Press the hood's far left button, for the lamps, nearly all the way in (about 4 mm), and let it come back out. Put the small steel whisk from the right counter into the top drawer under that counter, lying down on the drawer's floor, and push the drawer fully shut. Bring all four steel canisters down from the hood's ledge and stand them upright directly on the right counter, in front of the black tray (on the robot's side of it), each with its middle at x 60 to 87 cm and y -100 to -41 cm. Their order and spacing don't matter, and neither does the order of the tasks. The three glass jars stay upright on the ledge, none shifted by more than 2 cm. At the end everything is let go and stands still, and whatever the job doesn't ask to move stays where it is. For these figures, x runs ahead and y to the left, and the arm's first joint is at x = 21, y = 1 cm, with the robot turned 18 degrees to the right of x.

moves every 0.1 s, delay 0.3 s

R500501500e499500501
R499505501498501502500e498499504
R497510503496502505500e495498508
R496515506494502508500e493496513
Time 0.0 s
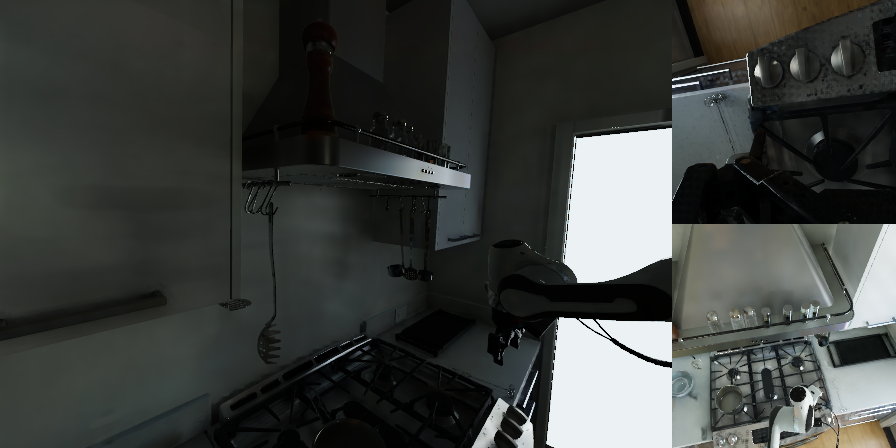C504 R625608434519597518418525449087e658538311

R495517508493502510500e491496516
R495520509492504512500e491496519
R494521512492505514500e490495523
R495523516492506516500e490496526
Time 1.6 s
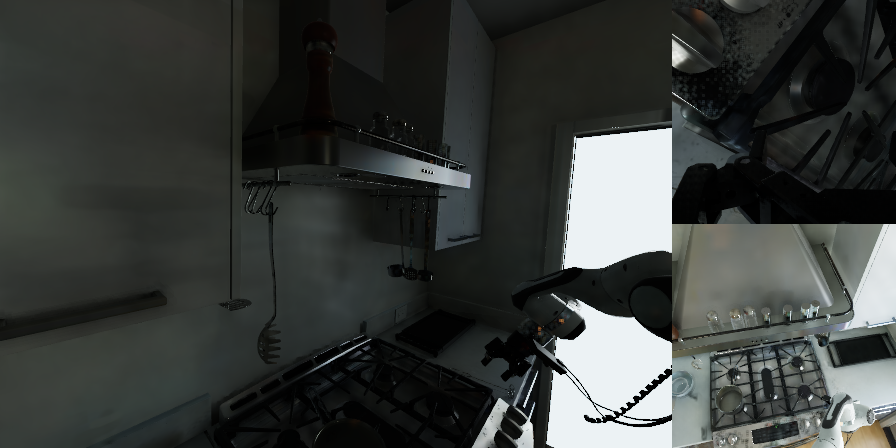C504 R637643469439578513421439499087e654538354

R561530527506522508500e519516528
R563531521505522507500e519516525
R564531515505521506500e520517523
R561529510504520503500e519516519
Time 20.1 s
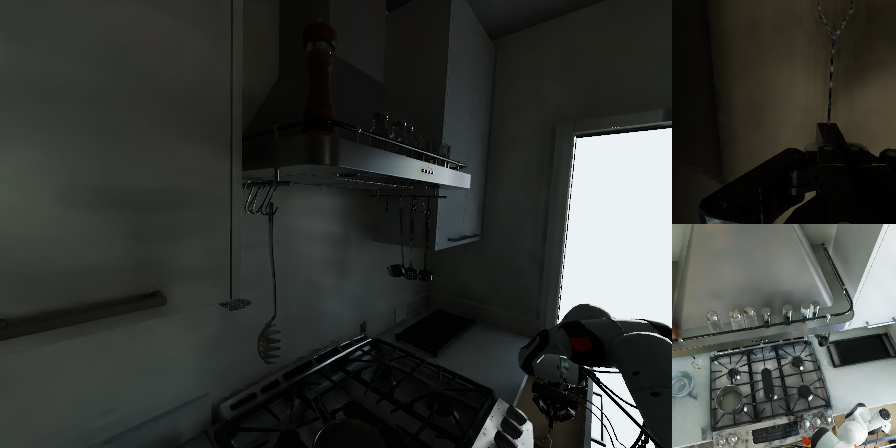C504 R712711490500600499429501571003e667578402

R500514502
R501507502501500500519
R500501502501499500519
R500500501501499501517
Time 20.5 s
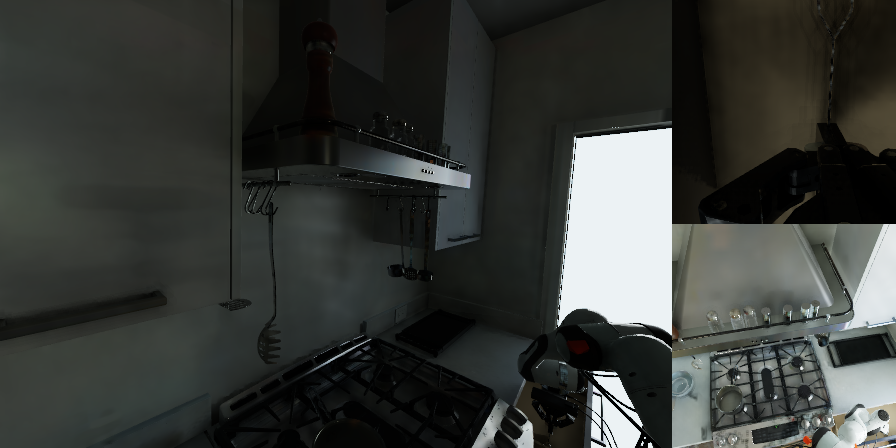C504 R712714490500600499429501571003e667581404

R499501500500500501508
R500494500
R500486501
R500472500
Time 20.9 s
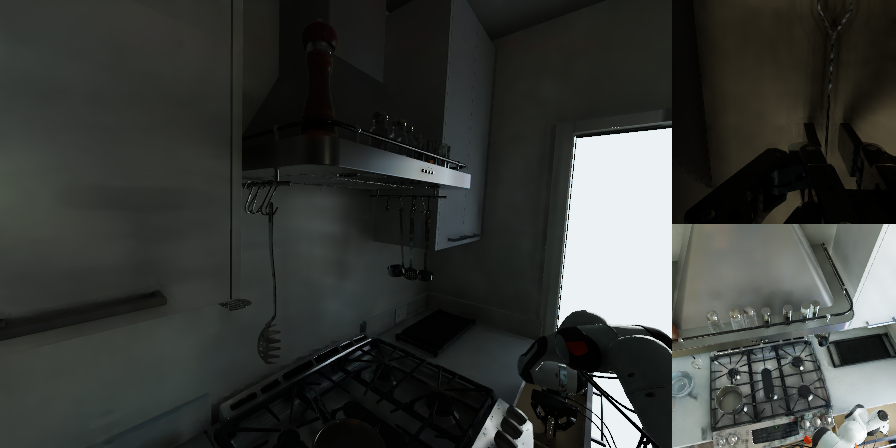C504 R712715490500600500429500570022e668582404

R500463498
R500456497
R500453497
R501473497
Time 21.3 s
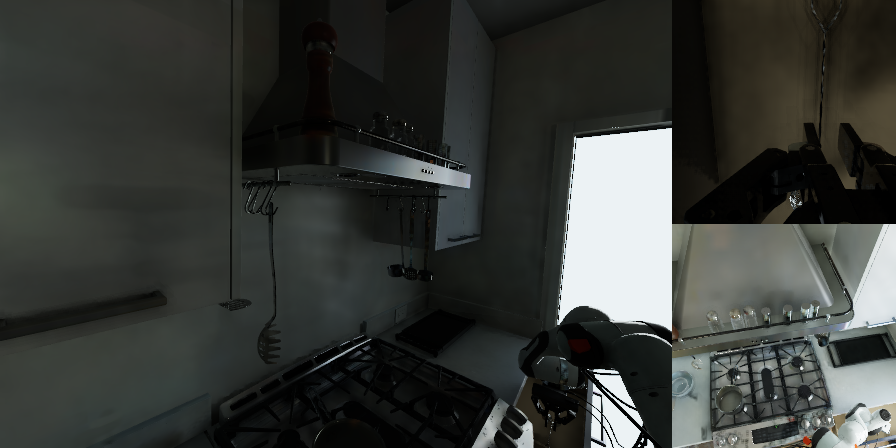C504 R713708491499600500429500571022e667578402

R500494497
R501508498
R501503501
R500497501
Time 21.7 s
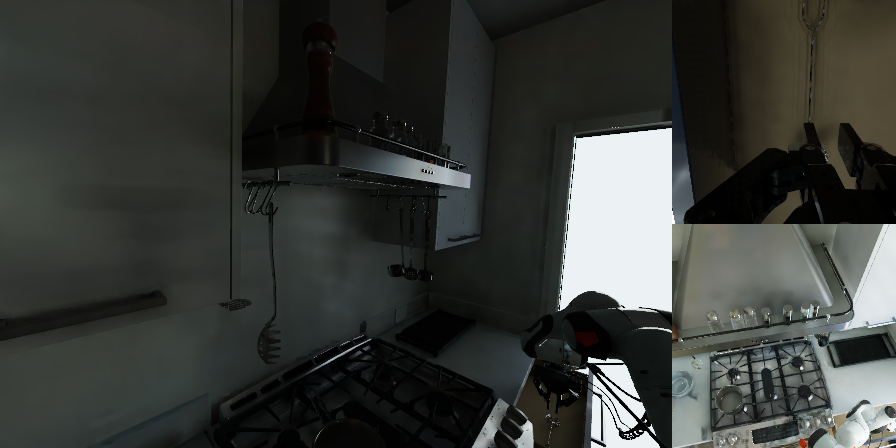C504 R712693490499600499429500571022e665569397

hold
hold
hold
hold
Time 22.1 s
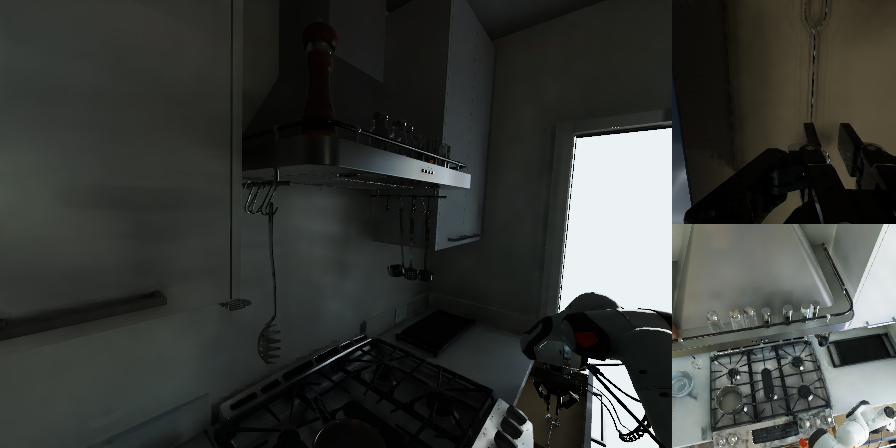C504 R712693490499600500429500571022e665569397

hold
R501486500
R501471500
R499475499
R498492498
R500507499
R501503501
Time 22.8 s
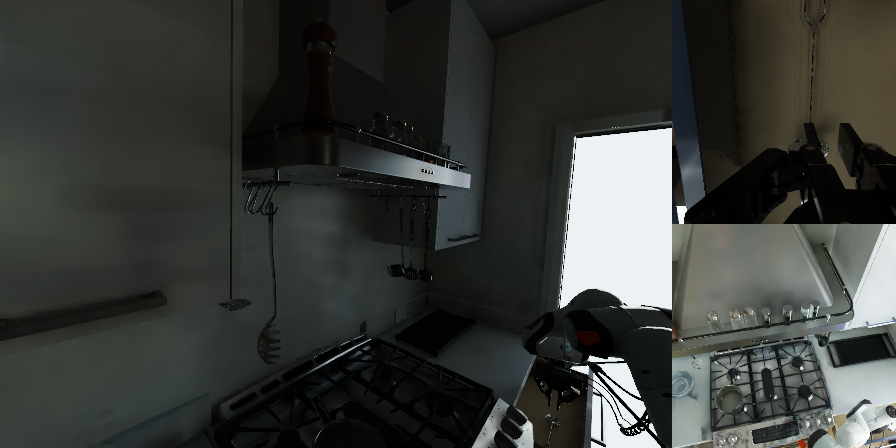C504 R713686491499600500429500571022e665567396

R499497501
R499498500
hold
hold
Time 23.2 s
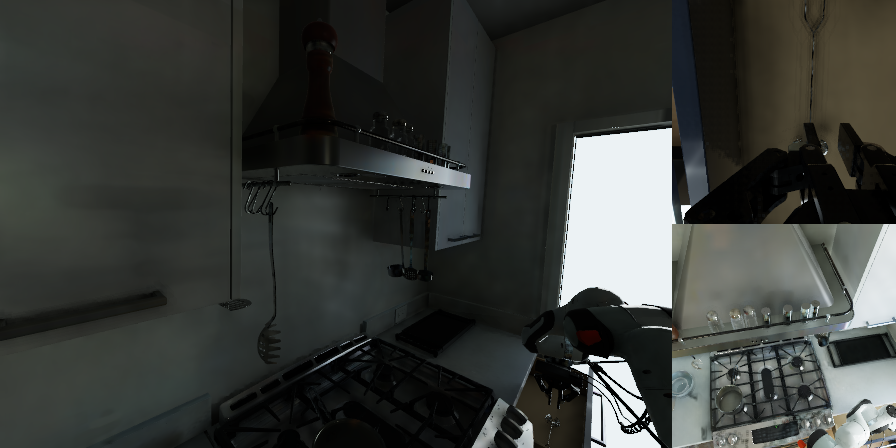C504 R713686490500600500429500571022e664567395

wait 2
R503494497504501502509
R507488494507501504509
R511480487510501506507
R513477485512501508500
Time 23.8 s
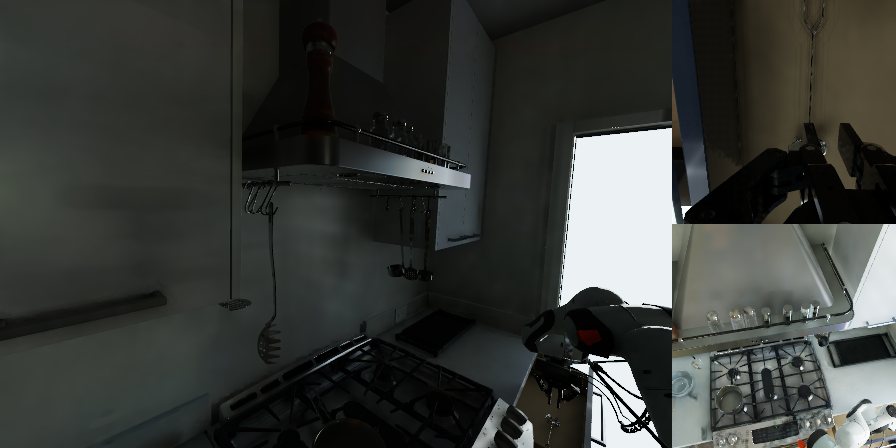C504 R713686490499600500429499571023e665566394

R514483482514501509500
R517490480514501509500
R519497478514502508500
R519499479514502508500
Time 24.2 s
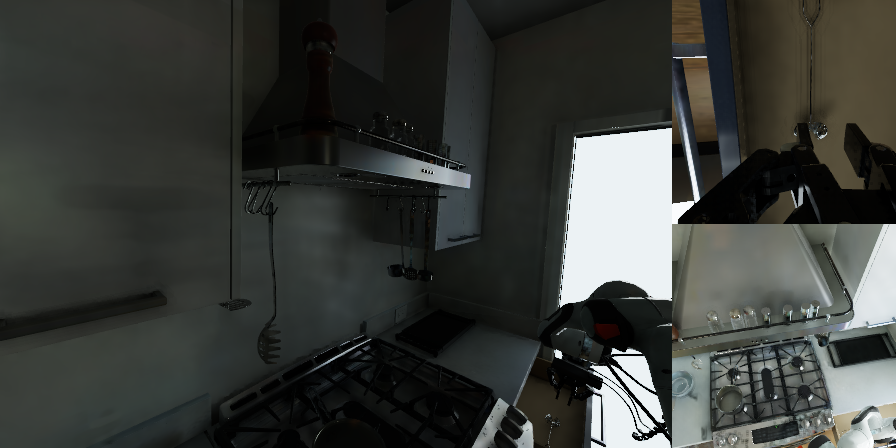C504 R719677484489598518433480571031e669558385

R519499478514501508500
R520498478514501508500
R519497479514501508500
R519498479514501508500
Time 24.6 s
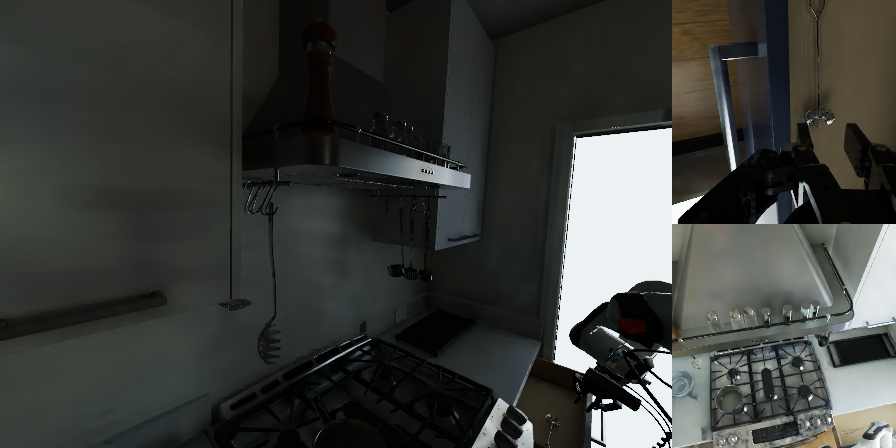C504 R729677475479591536438459567031e676553377

R518502481515502509500
R517507483516502509500
R510519491516501509500
R504526498516501509500
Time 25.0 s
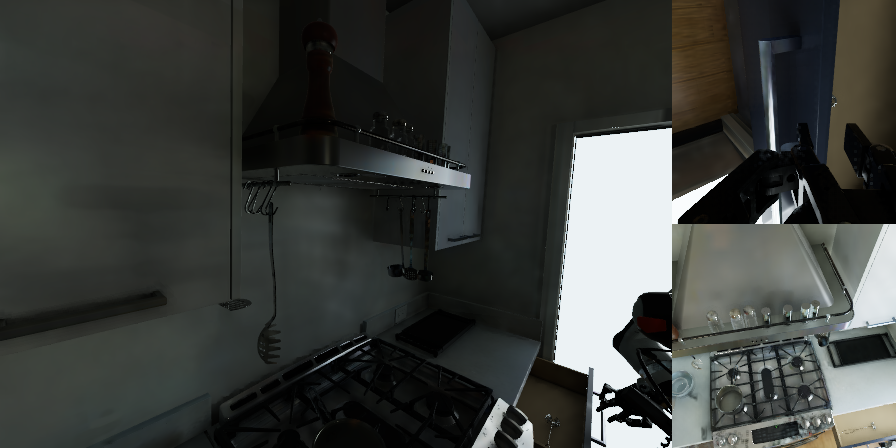C504 R737676465470578554447439559031e684554372

R499528507514502507500
R498525508512502506500
R496515511507501503500
R496510513
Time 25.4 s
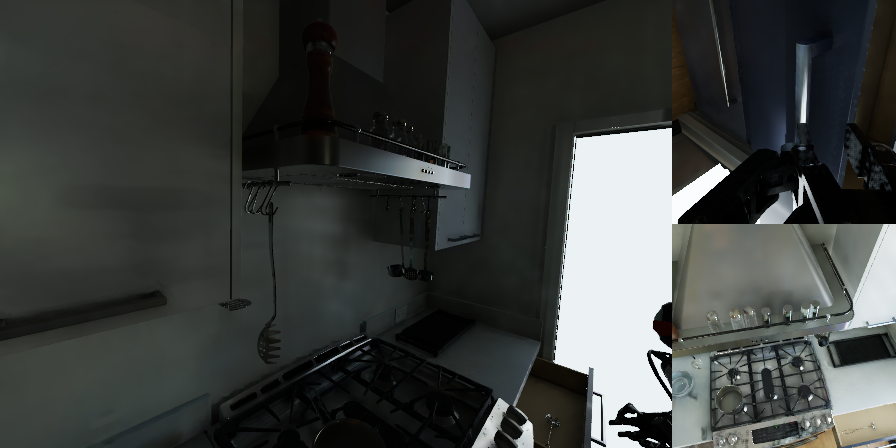C504 R740685462463563569456423547031e693559371

R495506514
R494506513
R498504507500500500469
R501500503501500500469
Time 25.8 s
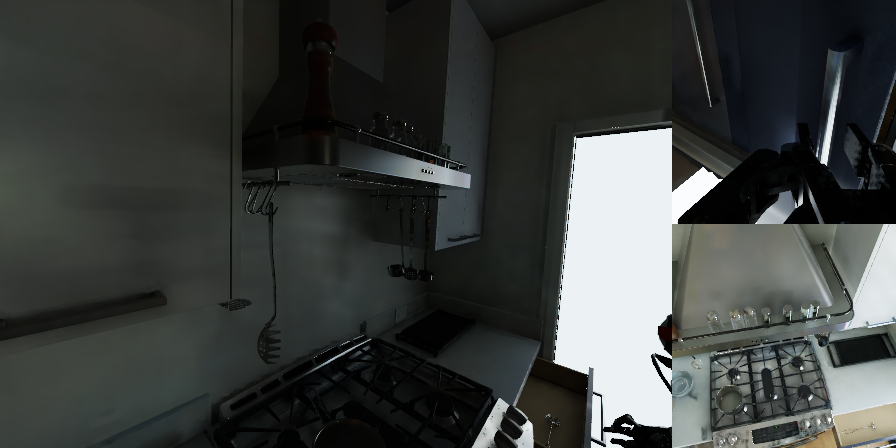C504 R738692467462555574460418541031e699566374

R502498501501500500472
R500499501500500500483
R501500500500500500487
R501500500500500500487
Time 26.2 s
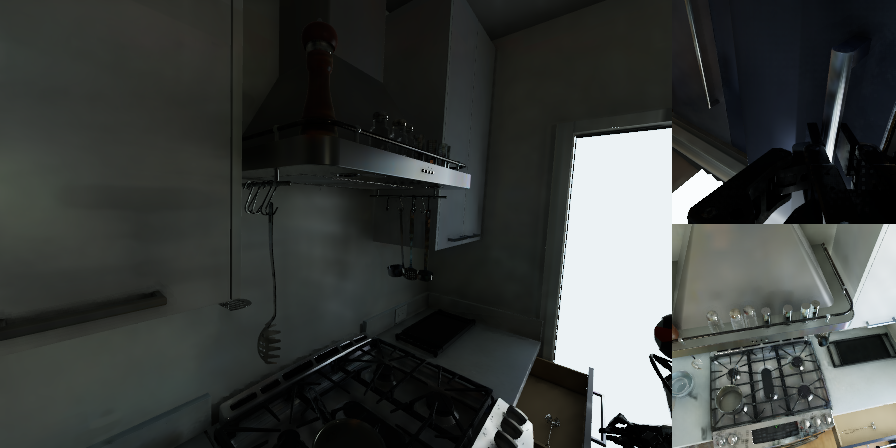C504 R737693468462555574460418540013e699567375

R497500504500500500487
R493500507
R485500516
R478500523
R473500528
R472500528
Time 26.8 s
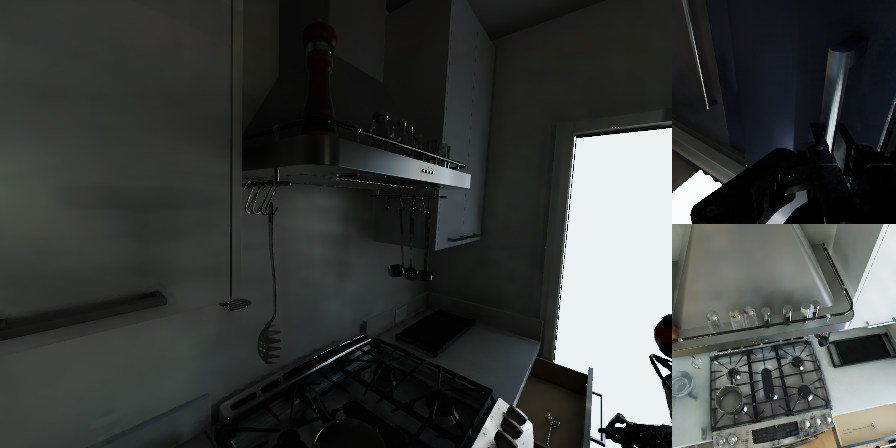C504 R736693470462555574460418540013e698567376

R474500526
R476500524
R476500524
R474500526
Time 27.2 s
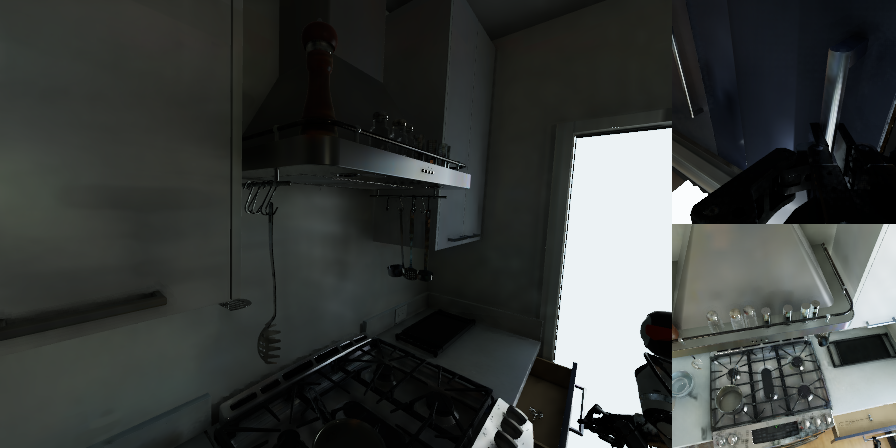C504 R725693481462555574460418541013e695567380

R473500527
R473500527
R474500526
R477500523
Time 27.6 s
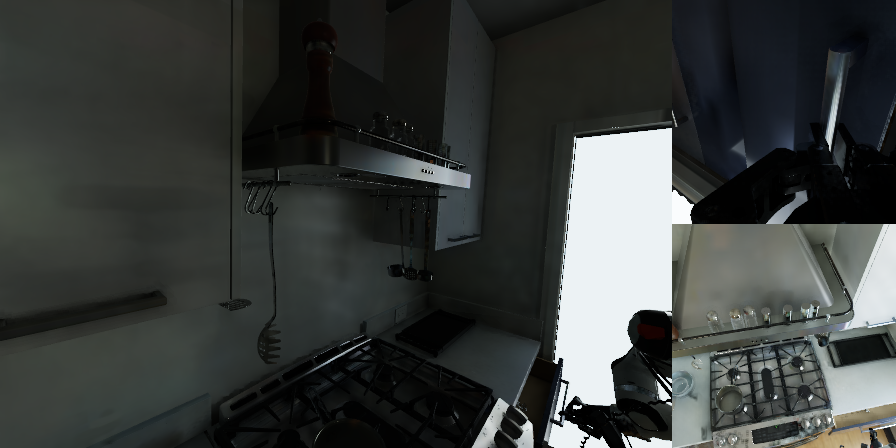C504 R715693490462555574460418541013e691568384

R485500515
R488500512
R489500510
R488500512
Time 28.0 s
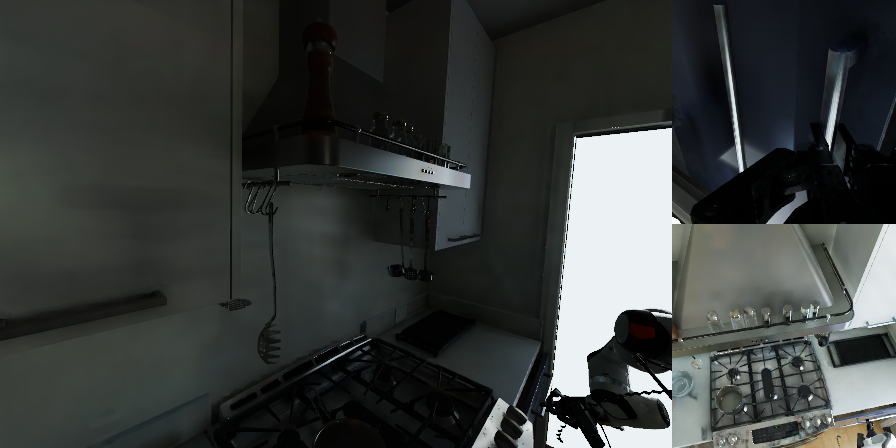C504 R707693498462555574460418541013e688569387

R487500513
R490500510
R493500507
R495500505
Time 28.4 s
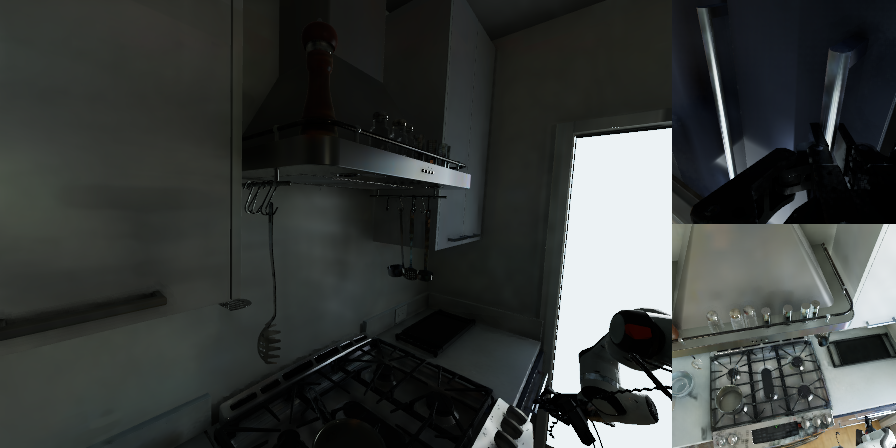C504 R703693502462555574460418541013e687570389

R494500506
R492500508
R491500509
R494500506
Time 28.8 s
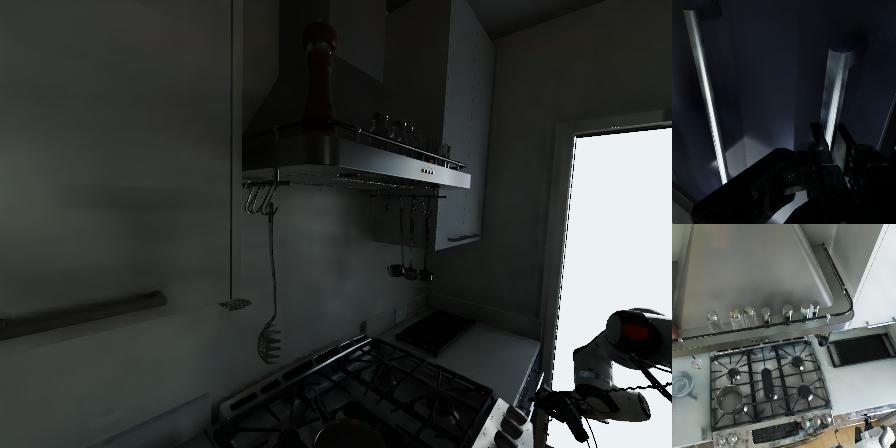C504 R701693504462555574460418541013e686571390

R497500503
hold
hold
R498500502
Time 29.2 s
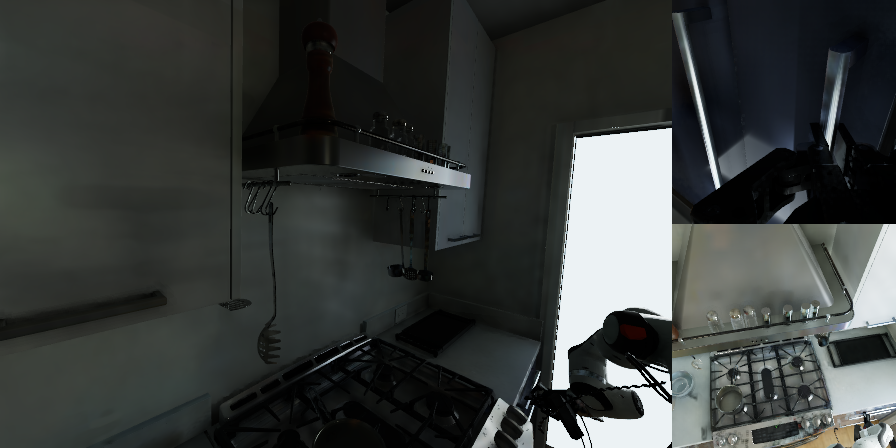C504 R699693506462555574460418541013e685571391

R496500503
R495500505
R495500505
R495500505
R496500504
R496500504
R496501505
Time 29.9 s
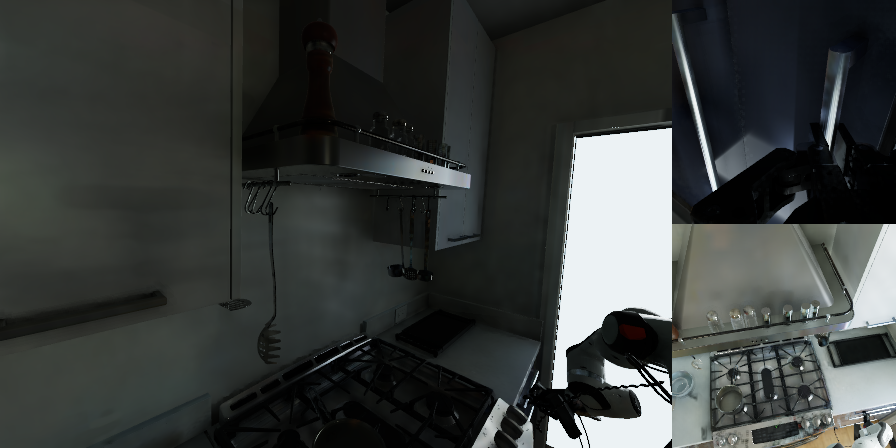C504 R698693508462555574460418541013e685572391

R495501506
R494501507
R500500500
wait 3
R500500500500500500519
R500500500500500500519
R500500500500500500519
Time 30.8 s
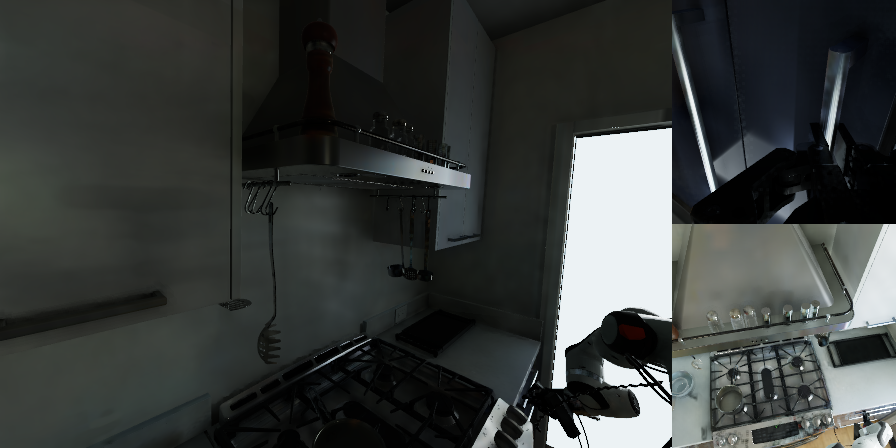C504 R697693508462555574460418541013e685572391

R500499500500500500510
R506490490
R511483479
R510463472
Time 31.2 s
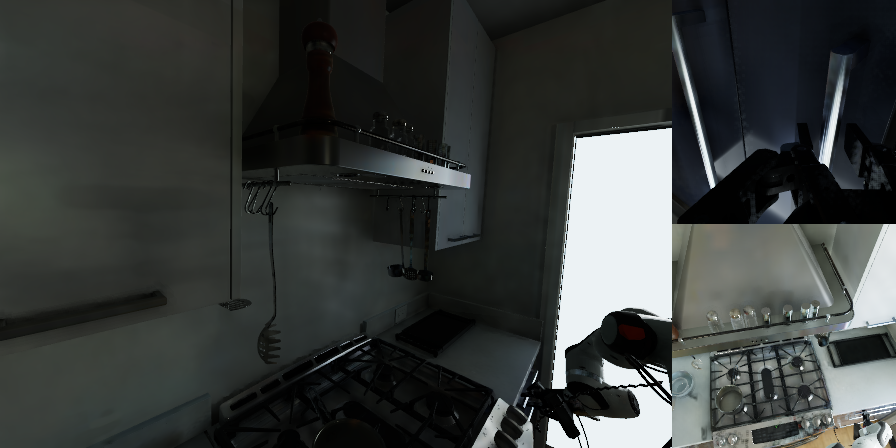C504 R697694508462555574460418541032e685571391

R505450472
R489444480497500505500
R477447486495502509500
R473451489494502510500
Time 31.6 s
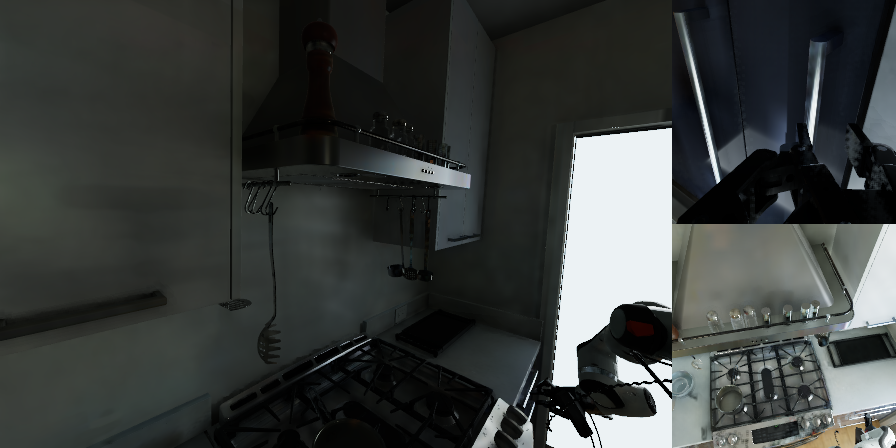C504 R702680499462555575460418540032e682562383

R475450488494502510500
R476448487494502510510
R476449488495502510510
R474450488494502510509
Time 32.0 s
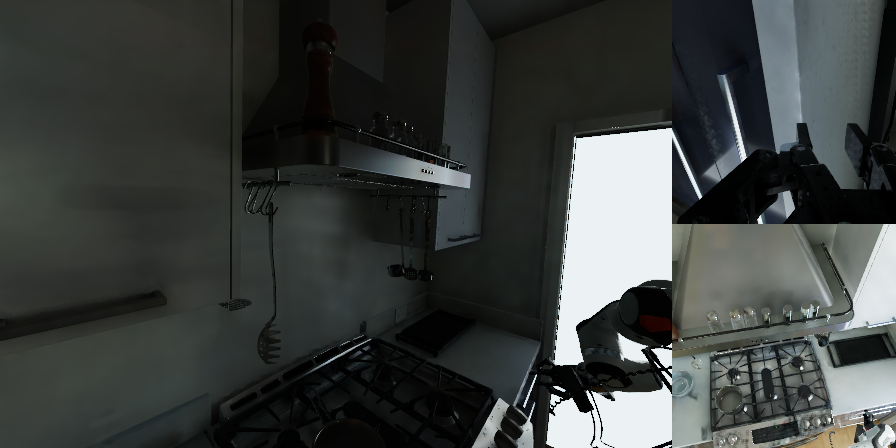C504 R692657495457554572474416547032e672548371

R475450488494502510500
R476449488494502510500
R476450488495502510500
R476450488494502510500
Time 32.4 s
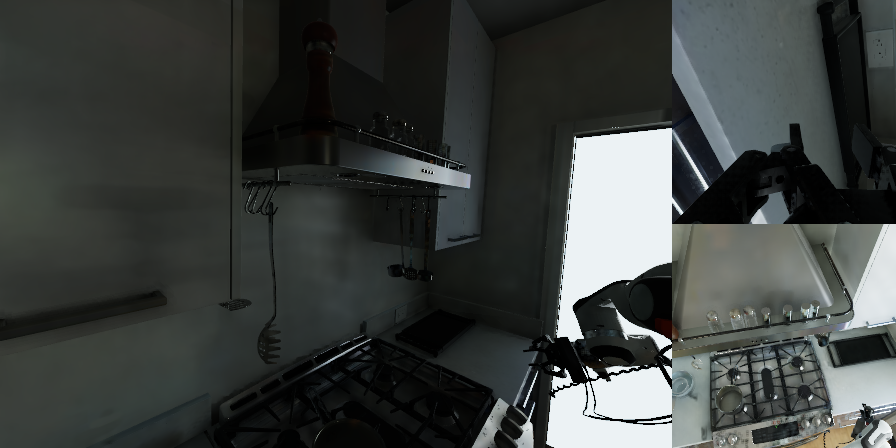C504 R682635491451552570489416554043e663540358

R476450488494503510500
R476450489494503510500
R476451488494502510500
R476451488494502509500
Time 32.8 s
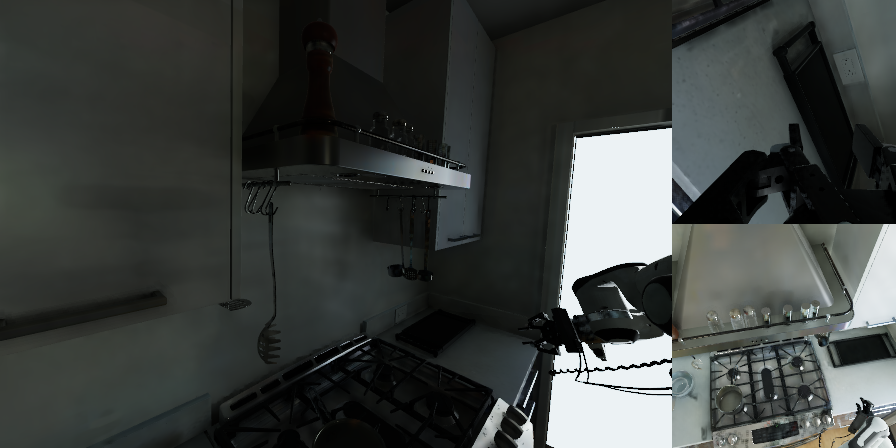C504 R673615488446548569503419559043e655536347

R477449489495502509500
R476450490495503510500
R477451490494503510500
R477451490494502509500
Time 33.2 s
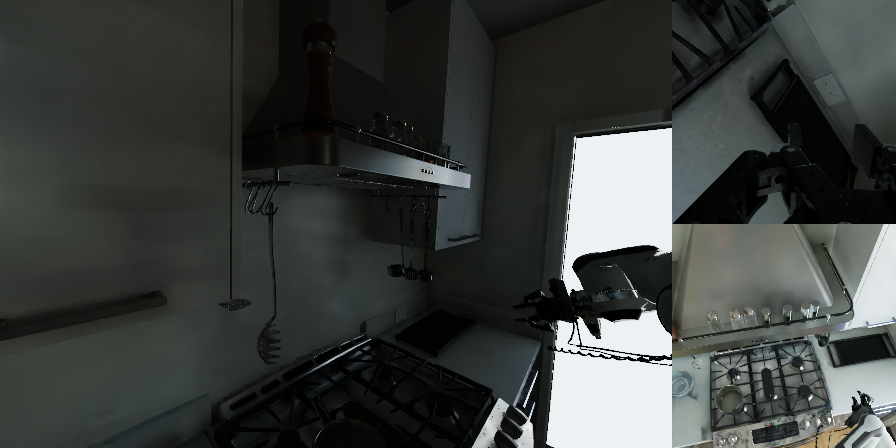C504 R661590483441544567519426565043e648535335

R476449490494502509500
R477450491494503510500
R477451491494503510500
R477451491495502510500
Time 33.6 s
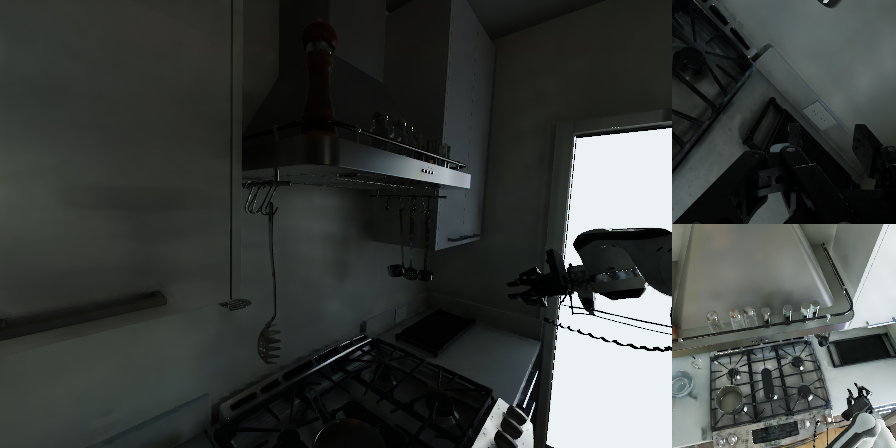C504 R652570480437540567531434569043e643535327

R477450491495502509500
R477450491494503510500
R476449491494503510500
R476450491495503509500
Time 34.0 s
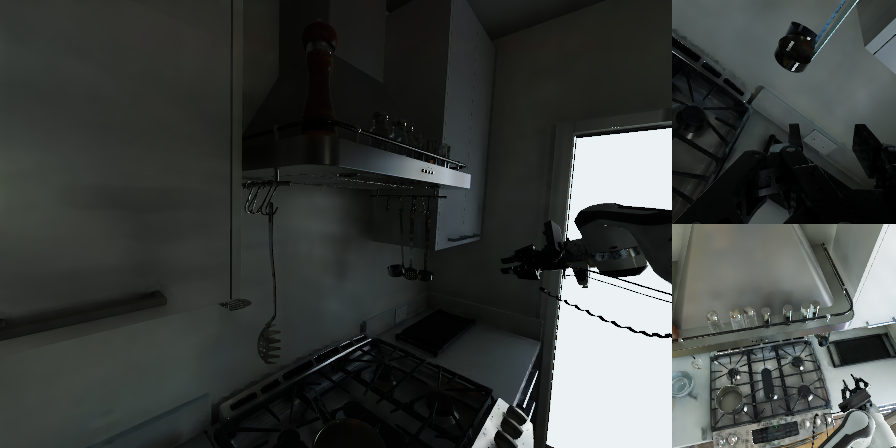C504 R641545475433534566544447572043e640536322

R477450492495503510500
R476450492494503510500
R476450491494503510500
R477449492495503510500
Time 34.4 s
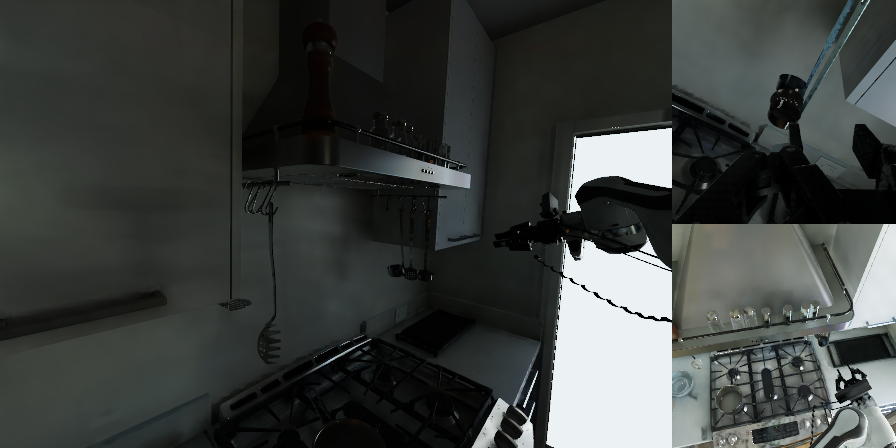C504 R630523471431529567555460574043e638537319

R477450492495503510500
R477450493495503510500
R477449494495503509500
R477449495495503509500
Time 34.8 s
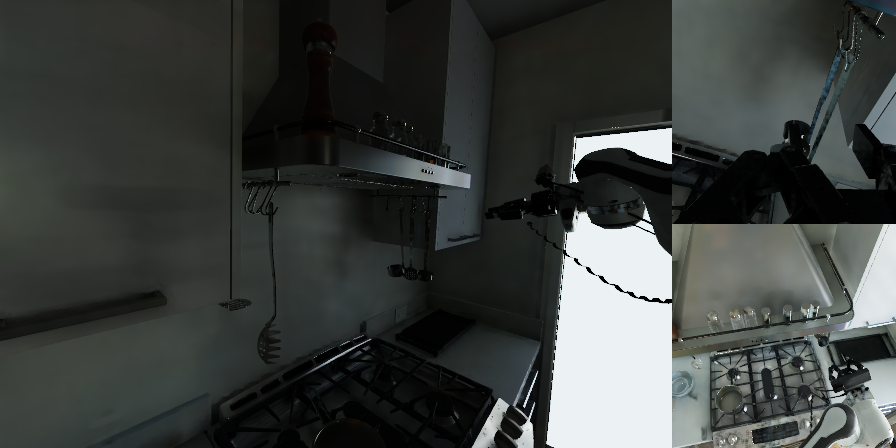C504 R620500467429522567563476574043e637537319

R477449495494503510500
R476449496494504510500
R475449497494504509500
R473450499497502505500
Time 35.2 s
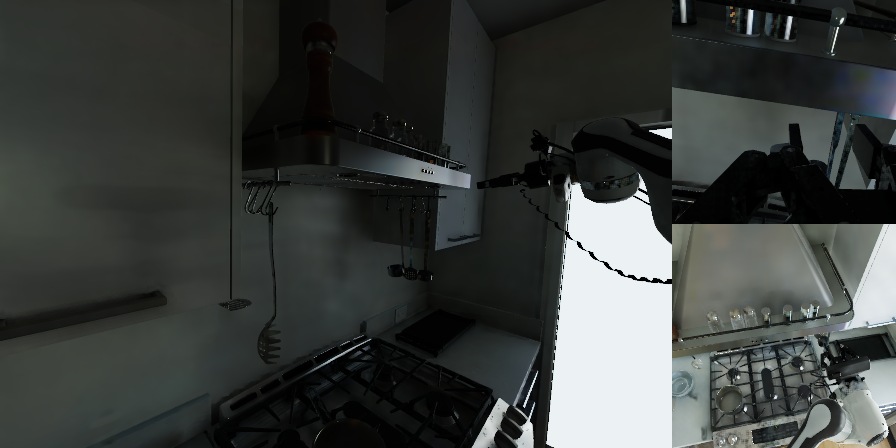C504 R609478463429516568568491573043e638537323

R473451501
R486471503
R497491503
R501504502
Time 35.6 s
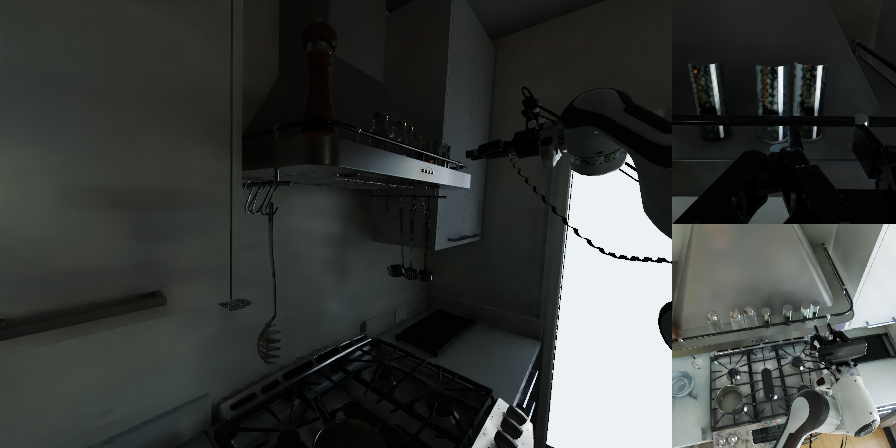C504 R598457461429513569570501572043e640536331

R499502499
hold
hold
hold
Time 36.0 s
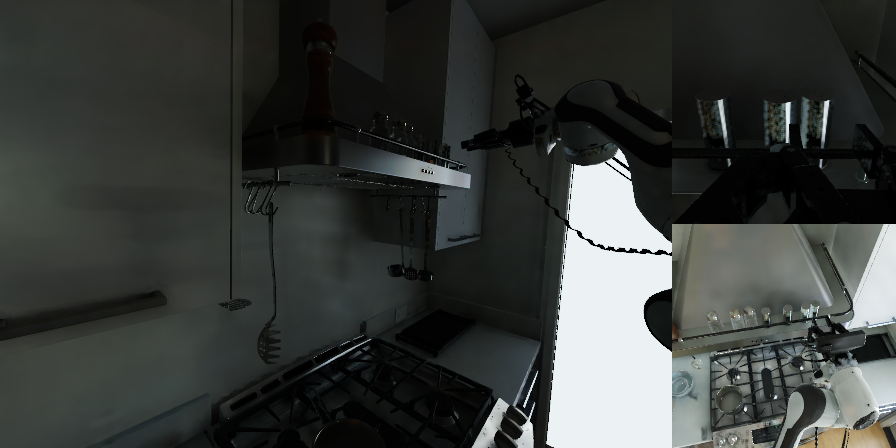C504 R597454462429513569570501571043e642536337

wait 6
R496502509
R492504517
R487505525
R486503525
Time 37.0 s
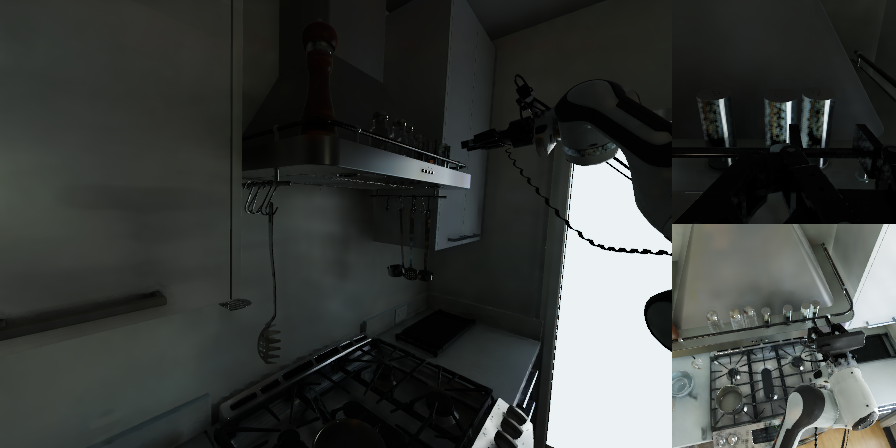C504 R597455462429513570570501571043e642536338

R486501519
R488501514
R490500510
R490500509
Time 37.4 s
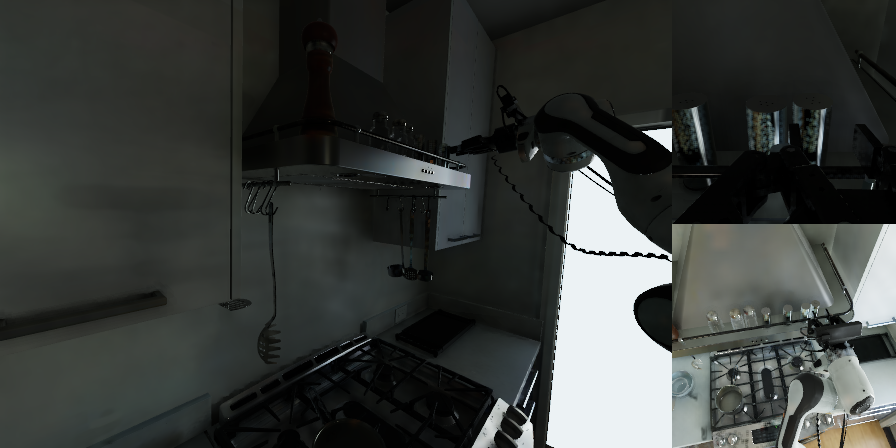C504 R592457471429513570570501571043e643536344

R492500509
R493501508
R496500505500501500460
R499499502500501500460
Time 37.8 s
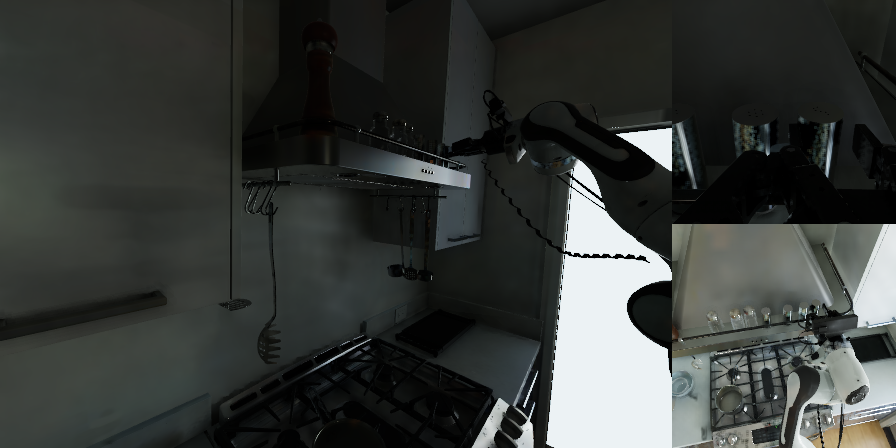C504 R587458476429513570570501571043e645537350

R500499500500500500460
R500500500499500500468
R500492500501500501468
R500484500502500502468
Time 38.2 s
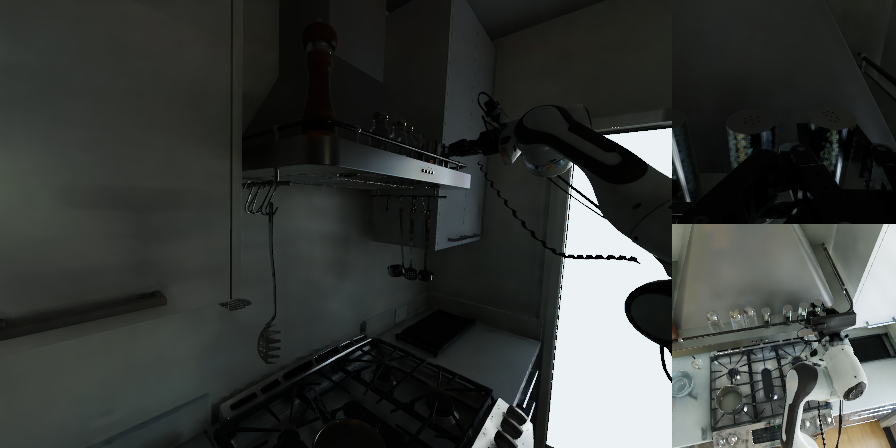C504 R586458477430513570571500571032e645538352

R500473501504499504490
R501469501505500505490
R510475494504500505490
R517485486502500503490
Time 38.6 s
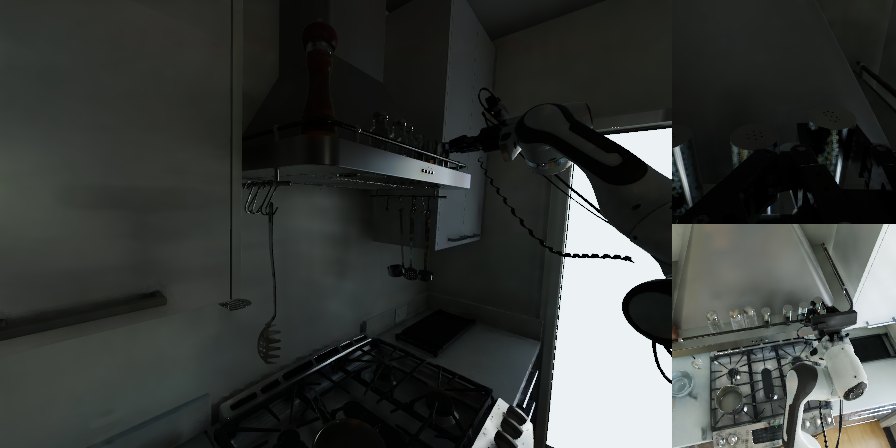C504 R586452477430509570571500571032e646539356

R524494480
R524501480
R525503482
R523502482
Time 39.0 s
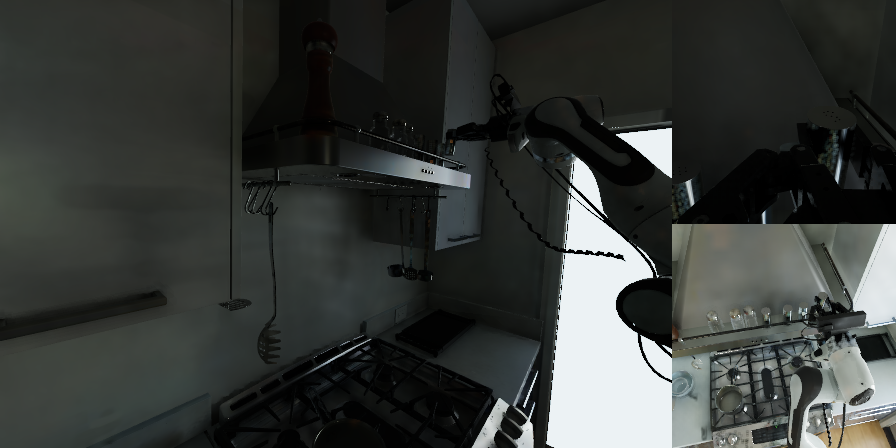C504 R591444473429503571571501571032e647539358

R514501489
R512502491
R512501491
R514500488
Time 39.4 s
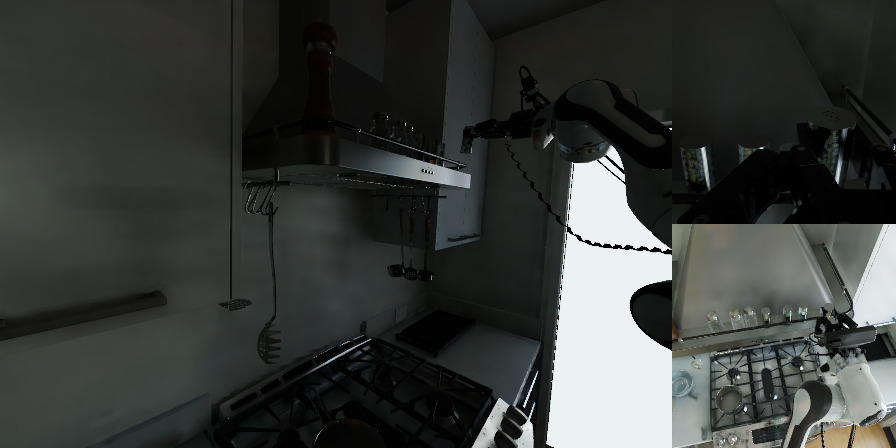C504 R601444466429503571571501571032e645536346

R510501490
R505502496
R505501496
R505500495
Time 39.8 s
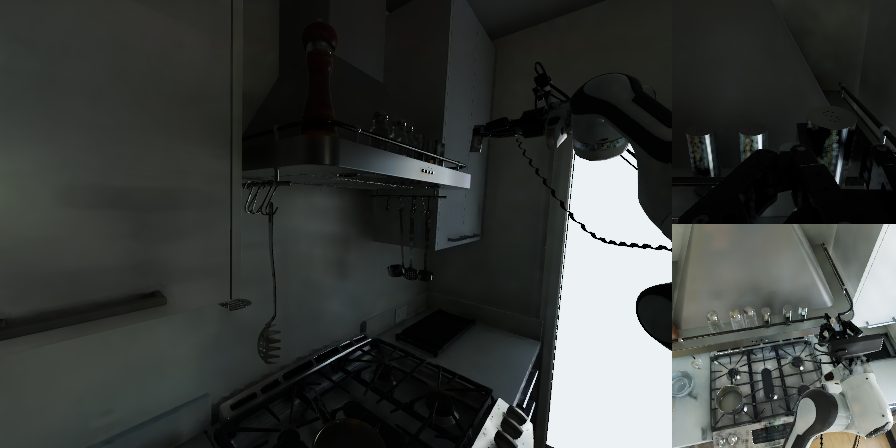C504 R606444462429503571571501571032e644536341

R507500494
R506501495
R506501495
R505500495
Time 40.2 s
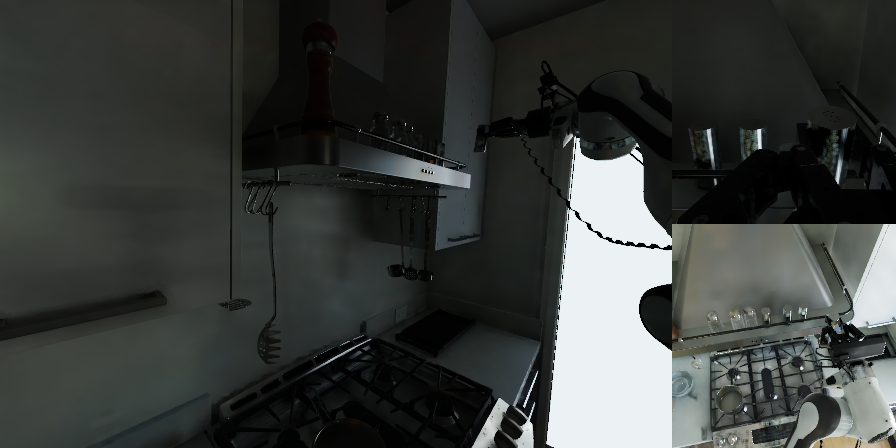C504 R608445461429503571571501571032e644536339

R503500496
hold
hold
hold
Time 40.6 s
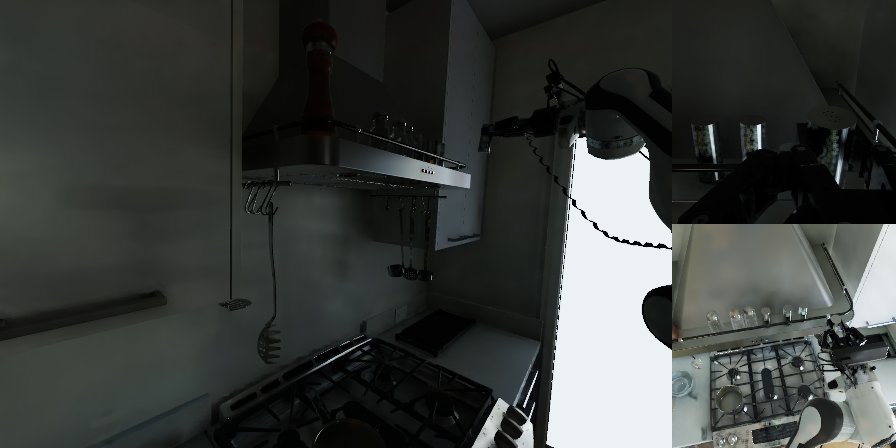C504 R610444459429503571571501571032e643535338

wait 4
R503502503e502500503
R511507512e505500506
R522515525e510500512
R533523539500498501490e515501518
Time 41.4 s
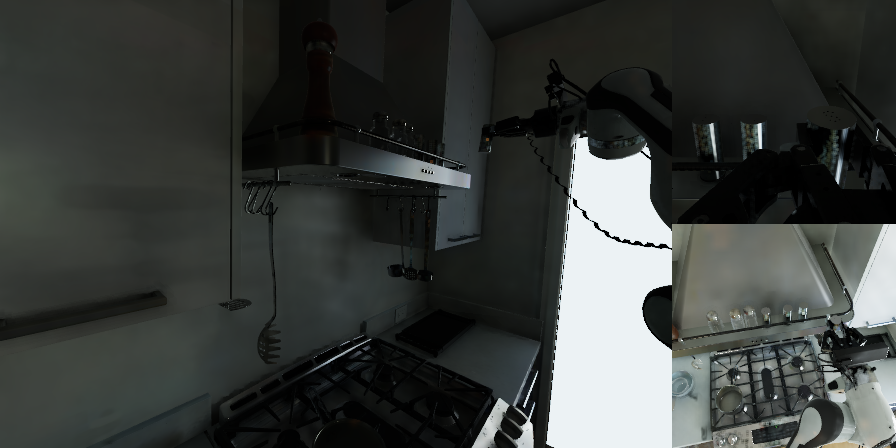C504 R610445459429503571571501571032e644535338

R541532548e518502521
R548542555501499502490e520503523
R552553560e521504523
R555565565502500502490e523507526
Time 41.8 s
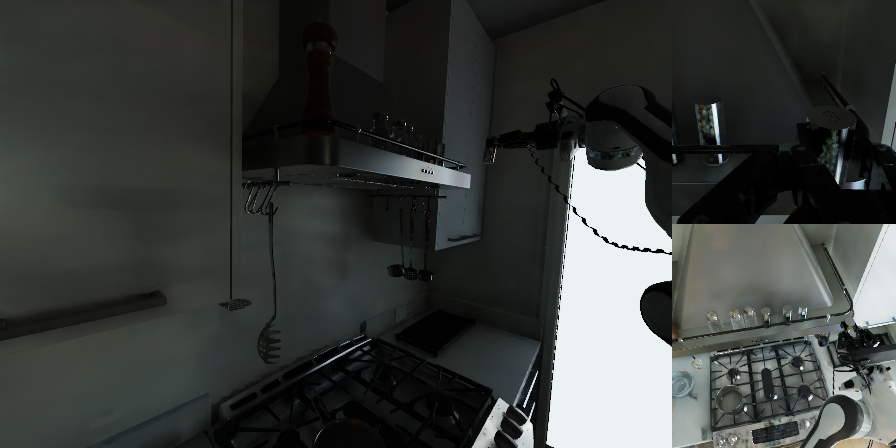C504 R624455474429503570570502571032e649536344

R558577567502500502490e525510531
R559588566502501502490e525512531
R556599563501502502490e525515532
R551608559500503501490e524518533
